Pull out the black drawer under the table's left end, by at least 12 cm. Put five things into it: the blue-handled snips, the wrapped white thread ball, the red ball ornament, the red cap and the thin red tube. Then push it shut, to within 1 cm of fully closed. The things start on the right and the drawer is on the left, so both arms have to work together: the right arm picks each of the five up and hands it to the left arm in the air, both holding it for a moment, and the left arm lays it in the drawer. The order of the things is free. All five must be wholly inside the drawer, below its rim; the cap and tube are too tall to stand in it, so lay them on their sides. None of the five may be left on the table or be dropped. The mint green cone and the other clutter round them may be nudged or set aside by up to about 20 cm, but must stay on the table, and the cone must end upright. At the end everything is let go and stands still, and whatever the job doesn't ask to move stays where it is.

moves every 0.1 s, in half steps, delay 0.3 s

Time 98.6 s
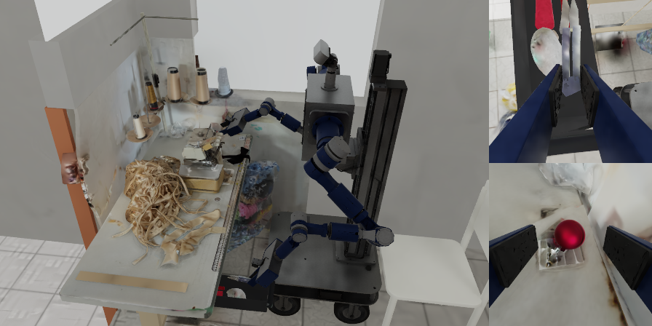C535 R465796759426556537530480593068e587783724 L507816515452586513526500597018e615756514

R483516508 L498528500
R483516508 L496528501
R485516508 L498526500
R483516508 L498526500
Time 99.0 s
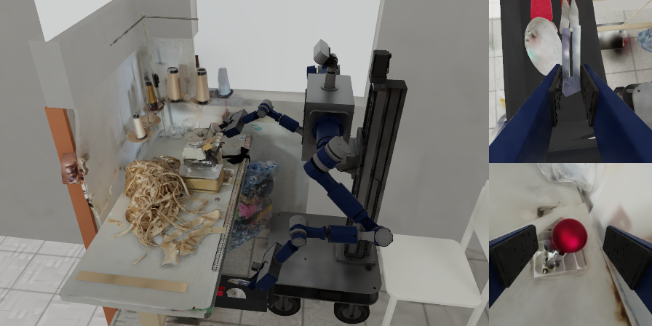C535 R462799761426556537530479593068e586783725 L506821515451586513525500597018e615758515

R479516509 L498526500
R479514509 L498526500
R489508506500500500460 L500514500500500500514
R496500503500500500460 L500504500500500500507
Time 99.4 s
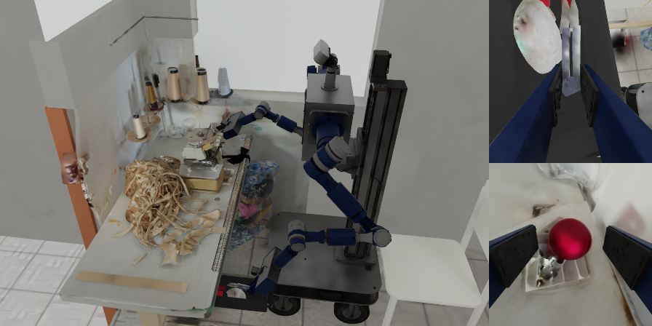C535 R459802762426556537530479593068e584783727 L506827515451586513525500597018e615759517

R500498500500500500460
R500500500500500500460
R500500500500500500460
hold
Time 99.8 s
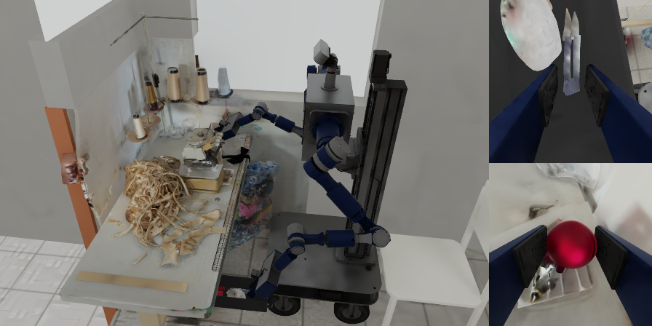C535 R457804763426556537530479593046e582783728 L506830515452587513525499597027e614760518

hold
R500496500 L506488499
R500490500 L512478496
R500488500 L514476496
R500490500 L512480498
R502492500 L510478499
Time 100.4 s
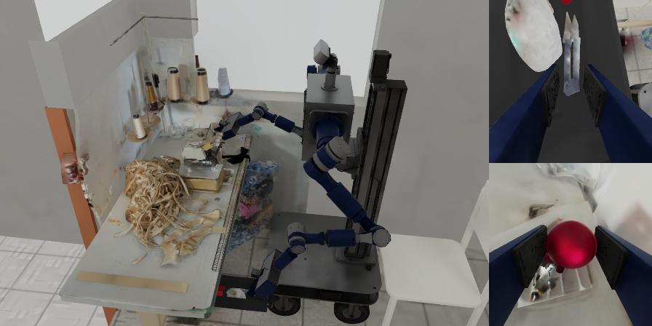C535 R457804763426557537530480593046e582783728 L506828515451586513525500597025e615760517

R504490499 L510474499
R504490497 L510474499
R504492497 L510474499
R504492499 L510474499
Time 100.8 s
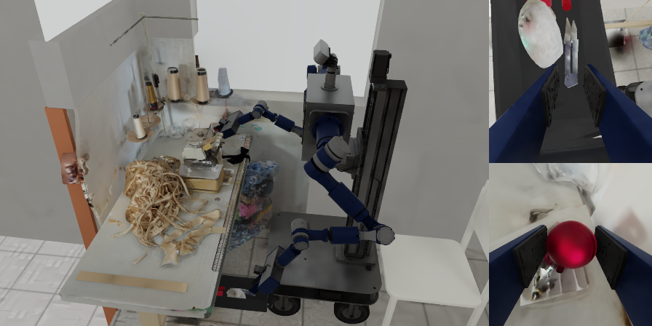C535 R457801763426556537531479593046e582783728 L509823515451586513526500597025e617757517

R504490499 L508474499
R502492498 L508476499
R504492497 L506476499500500498540
R508492497 L502474500500500498540
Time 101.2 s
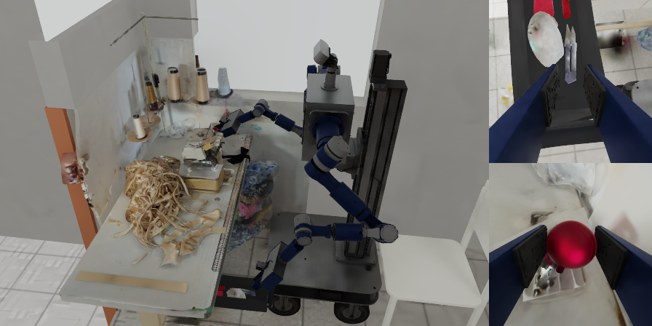C535 R458799763426556537531479593046e582783728 L510818514451586513526500597025e619754515

R508492497 L500472500500500500519e500500500
R506494497 L502474502e500500502
R506494497 L500478502
R506494497 L500482500
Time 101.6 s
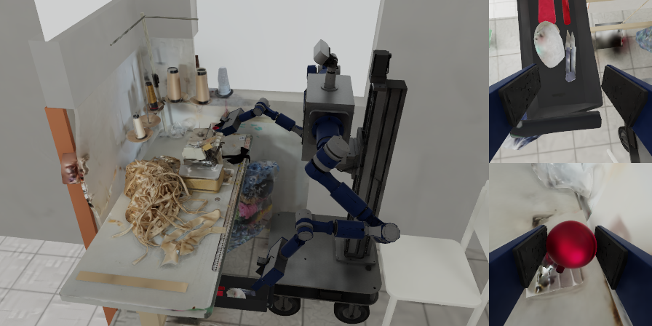C535 R459797763426556537531480593046e582783727 L511812514452587513526500597065e619752513

R506494497 L500482500
R504496499 L502484500
R504496499 L502486500
L500492502
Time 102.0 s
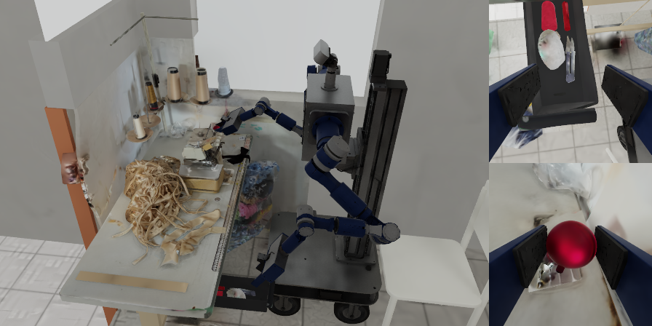C535 R460796762426556537531480593046e582783727 L511807514452587513526500597065e619752513

R506498497 L500494502
R508496497 L500492500
R508496497 L500492500
R508496497 L500492500
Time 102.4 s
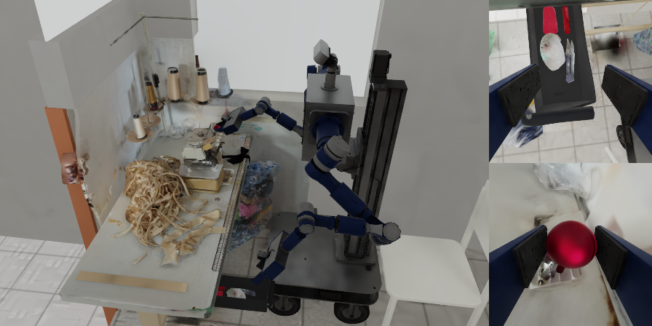C535 R461795762426556537531480593046e583783727 L511805514452587513526500597065e619751512

R508496497 L502494500
R508496497 L500494500
R508498497 L500494502
R506498497 L500494500
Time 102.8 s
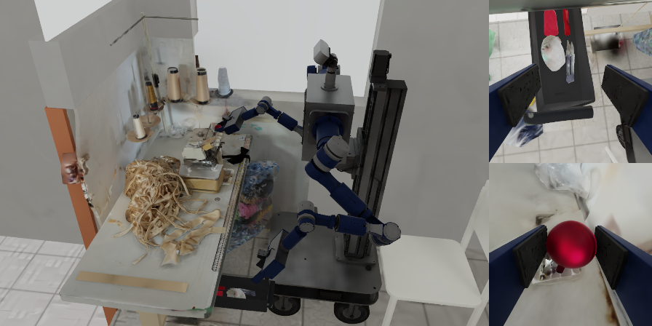C535 R462794762426556537531480593046e584783726 L511803514452587513526500597065e619751511

R506496497 L500494500
R506496497 L500494500
R508496497 L500494502
R508498497 L500494502
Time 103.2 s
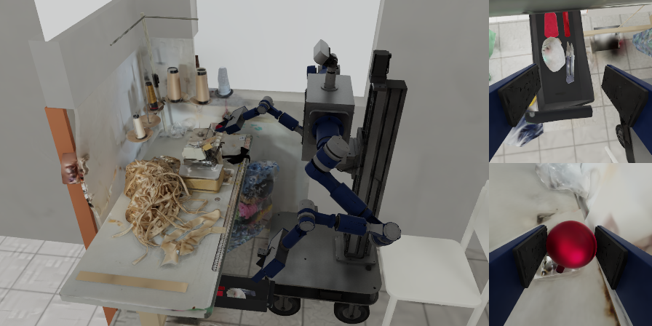C535 R464794761426556537531480593046e585783726 L511802514452587513526500597065e619750511

R506498497 L500494500
R506496497 L500494500
R506496497 L500496500
hold
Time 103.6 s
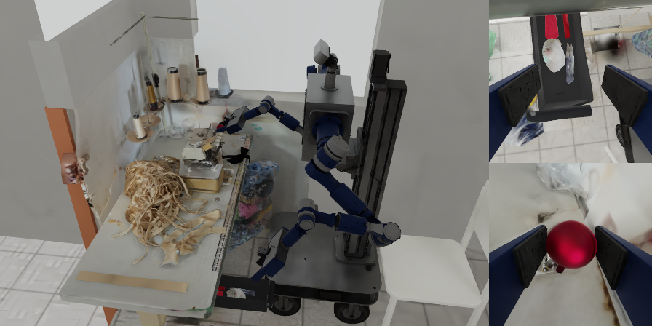C535 R465793760426556537531480593046e586783725 L511801514452587513526500597065e618750510

hold
hold
hold
R502502498496500499490e498500502
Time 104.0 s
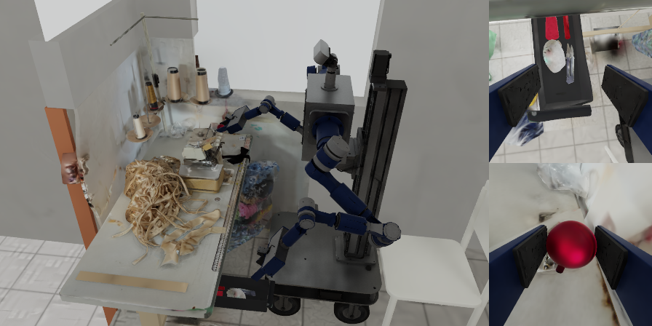C535 R466792760426556537531480593046e586783725 L511800514452587513526500597065e618750510

R509506489486502498490e494500503
R517510475471504496490e490500503
R524510456458504492490e482498504
R530504439450502491490e476498505
R536494424446498489490e477498507
R545484413448494487490e475496508
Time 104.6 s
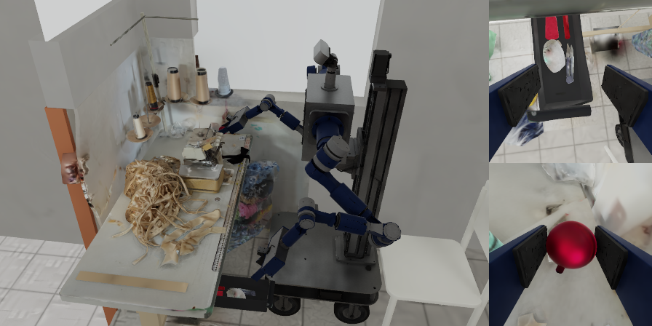C535 R469795756429564529532493595046e585783725 L511800514452587513526500597065e618750510

R550476406452490486490e475496508
R556470408456486488490e477496507
R557468417462486487490e479496507
R553470432472486488490e478496505
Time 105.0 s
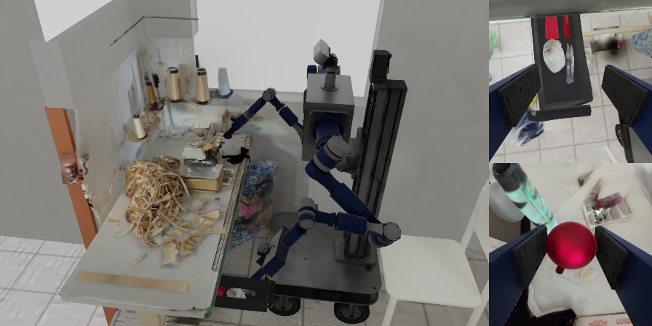C535 R477793739435576500531526591046e580782726 L511800514452587513526500597065e618750510

R544474450481488493490e484496504
R528484472489492495490e492498503
R513494488e496500501
R504498497
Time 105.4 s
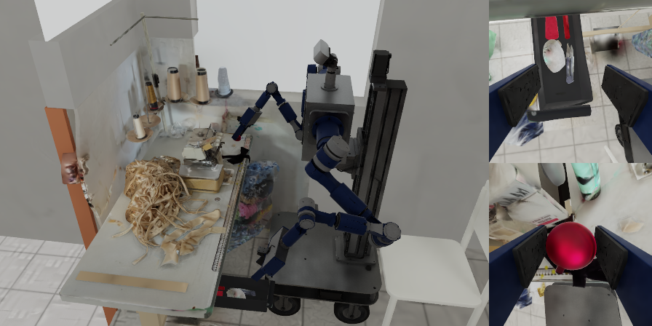C535 R488787723443578475526546585046e575782728 L511800514452587513526500597065e618750510

hold
hold
hold
R496500486496498499490e497498496
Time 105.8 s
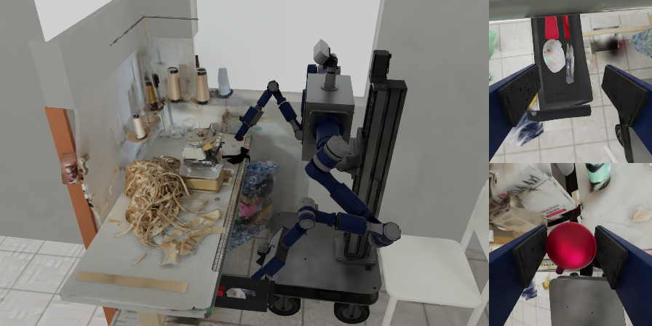C535 R491786721444578471524548584046e574781727 L511800514452587513526500597065e618750510

R487500449483496496490e494496485
R480498402469492492490e488492471
R476492354456486488490e482486458
R481484317449480483490e477480449
R493472291446478477490e476476445
R512458276446476471490e476472443
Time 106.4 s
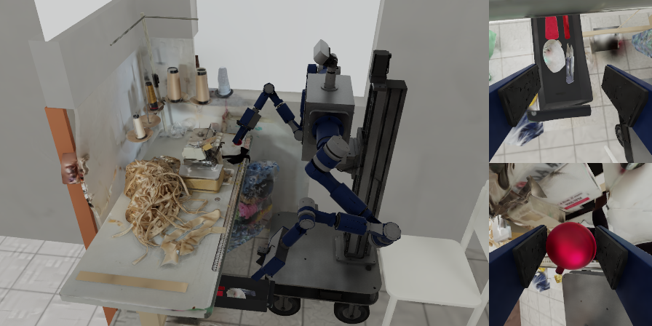C535 R488786706449575457523560576046e573780724 L511800514452587513526500597065e618750510

R532448278451472468490e476468443
R550444289459472467490e478468444
R561444314468474470490e483470452
R564450348476476473490e486472459
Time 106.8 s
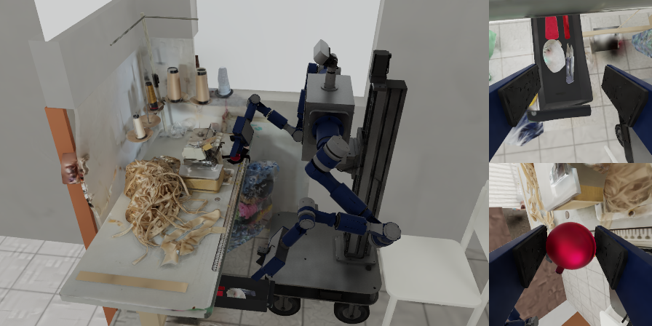C535 R488779662472558424527581552046e568775712 L511800514452587513526500597065e618750510

R553462390485482480490e490478469
R533478435492490487490e494486483
R513490476495496495490e497494494
R501498496
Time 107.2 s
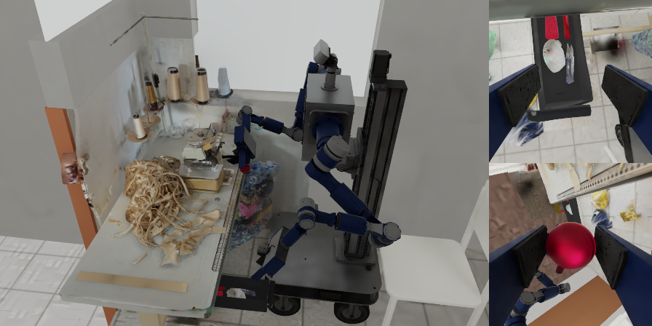C535 R500769625498544410537584540046e564769703 L511800514452587513526500597065e618750510

R500500500
hold
hold
L503510522508502499500e500512512
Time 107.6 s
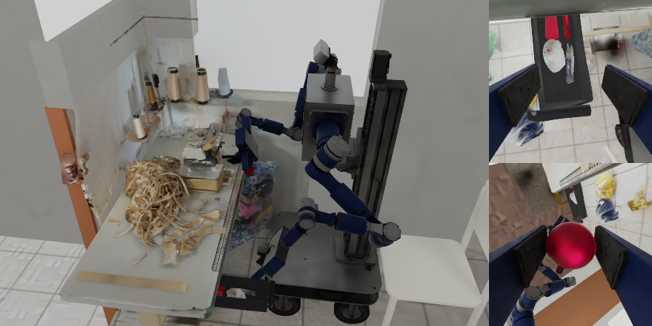C535 R503767619503541409539584538046e564768701 L511800514452587513526500597065e618751511

L508532586530508498500e494544541
L502542677559522502500e479582580
L484512763584536511500e455606611
L465442816599548527500e427610633
L459362821603556546500e409598644
L476396679561532532500e441552585
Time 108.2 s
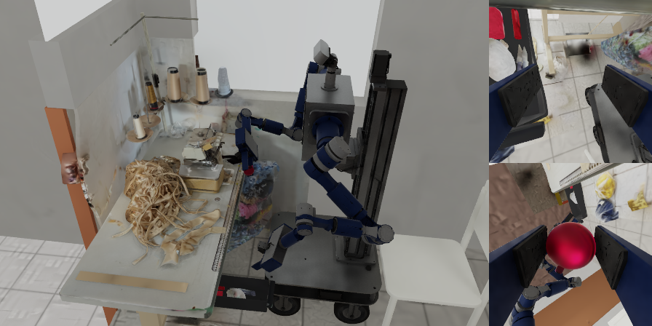C535 R503767619503541409539584538046e564768701 L512806541455578544537471588065e615761521

L487378639551528535500e440536577
L497342656561536546500e425536589
L501364613550528538500e439524569
L501446538518510514500e474508528
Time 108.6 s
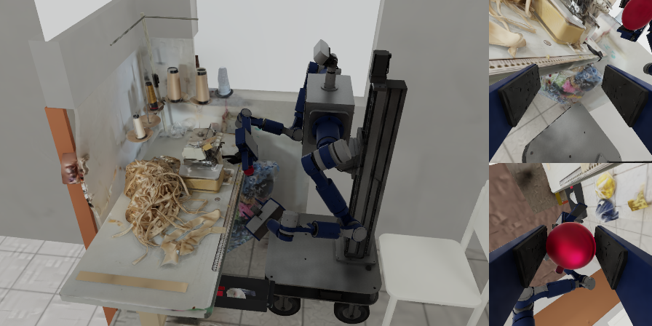C535 R503767619503541409539584538046e564768701 L507785593464527590571445544065e601777544

L499490506
hold
hold
hold
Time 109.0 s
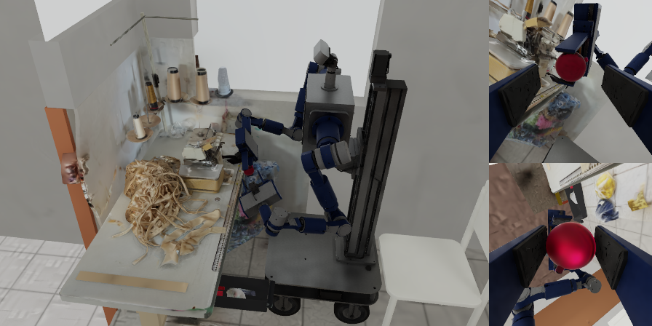C535 R503767619503541409539584538046e564768701 L507765611477496597586453519065e592782556

L495500519
L493498535
L493496535
L495498521
L496500517
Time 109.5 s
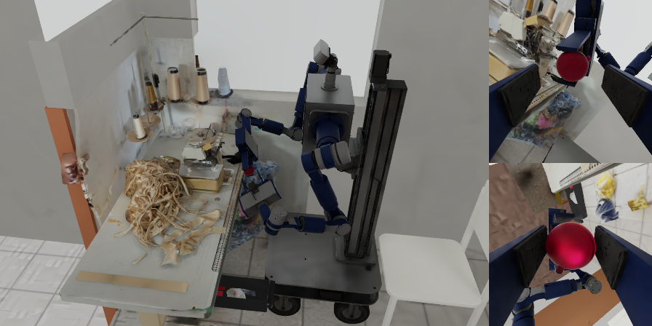C535 R503767619503541409539584538046e564768701 L506766615477497597586453519065e591782558

L497500519
L496498517
L496498513
L495500511
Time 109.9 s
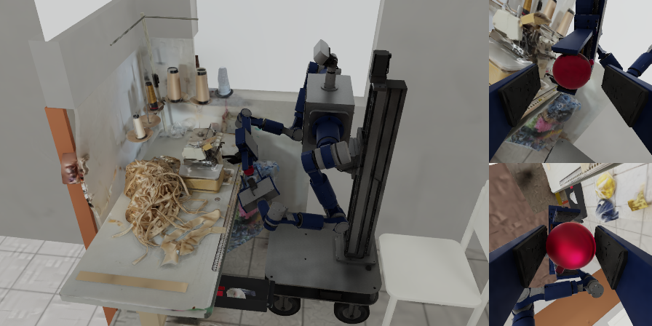C535 R503767619503541409539584538046e564768701 L505765618477497597586452519065e591782561

L497500510
L497500508
L497500508
L497500508
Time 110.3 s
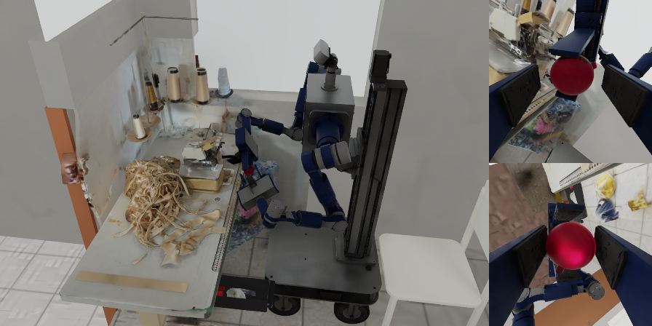C535 R503767619503541409539584538046e564768701 L505765621477497597586453519065e590782563

L499500506500500500460
L500500502500500500460
L500500500500500500460
L500500500500500500460
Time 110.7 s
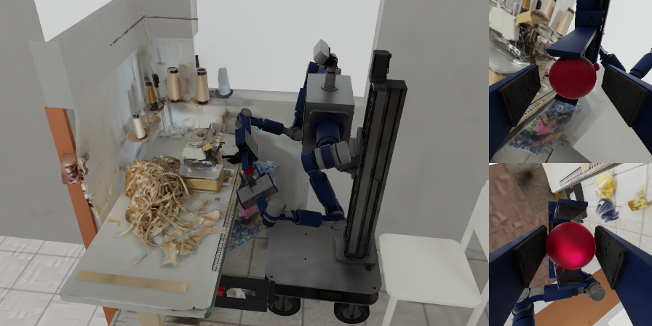C535 R503767620502541409539584538046e564768701 L504765623477497597586453519046e590782564

L500500500500500500460
hold
hold
hold
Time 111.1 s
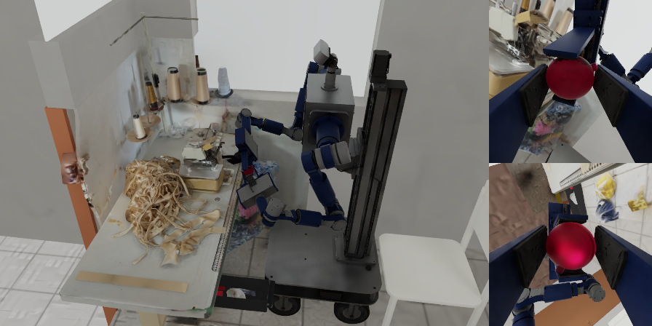C535 R503767620502541409539584538046e564768701 L504765623477497597586453519046e590782564

hold
R500500500500500500540
R500500500500500500540
R500500500500500500529
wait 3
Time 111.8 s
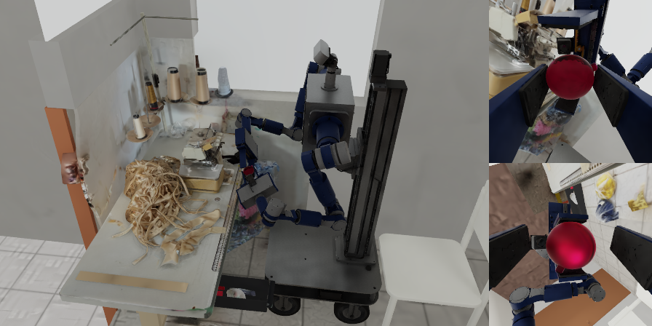C535 R503767620502540409539584538084e564768701 L504765623477497597586453519046e590782564

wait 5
L494512489496498499490e499500496
L482546460481490497490e501500490
L467588420465480493490e502500482
L460618372450472487490e500500474
L462632324441464482490e500500468
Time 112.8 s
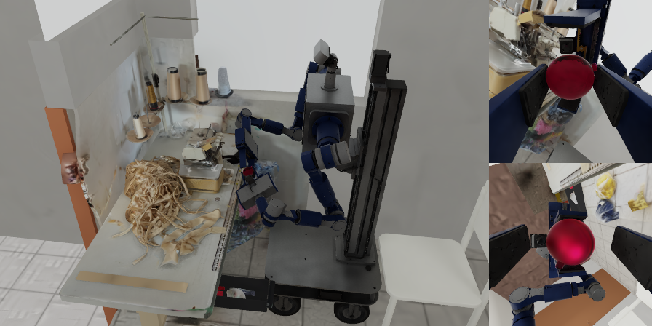C535 R503767620502540409539584538085e564768701 L503767621475500597585453522046e590782564

L472628280434458479490e499500464
L492610251432452475490e497498464
L516582233436448474490e499498466
L540552234442446474490e498498468
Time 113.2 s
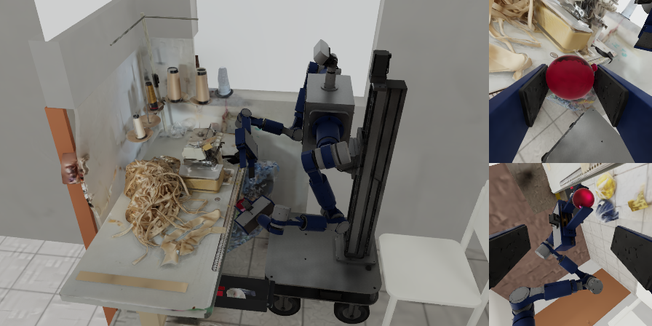C535 R503767620502540409539584538085e564768701 L496793590456539581571459558046e590782558

L558522260448448477490e496498470
L565500299457454482490e499498476
L558490353470464486490e498498482
L539490416483478492490e496500488
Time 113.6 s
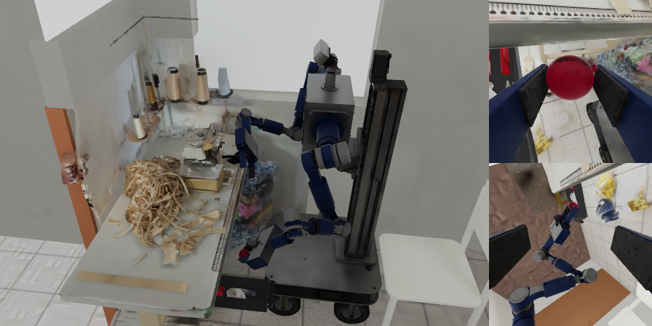C535 R503767620502540409539584538085e564768701 L501808535445576535536484592046e590781551

L514496470494492497490e499500496
L501500494
hold
hold
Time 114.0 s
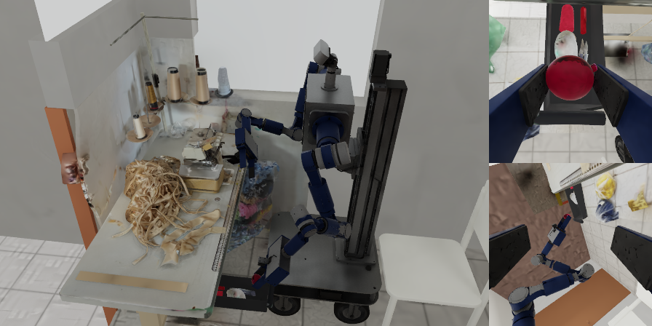C535 R503767620502540409539584538085e564768701 L511807509448585507513500599046e589781548

hold
L500524500
L498548500
L496564503
L496570503
